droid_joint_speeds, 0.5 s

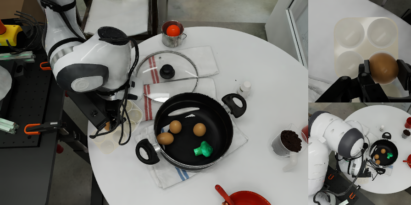R joints 12 45 -16 -147 -23 179 -16, 303 -55 74, -23 -20 -95, -63 78 -1, 39. Camera 451 -351 765, 0 46 -89, 100 -6 -2

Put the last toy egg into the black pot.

[-0.48, -0.37, 0.30, 0.13, 0.19, -0.39, -0.44, 0.99]
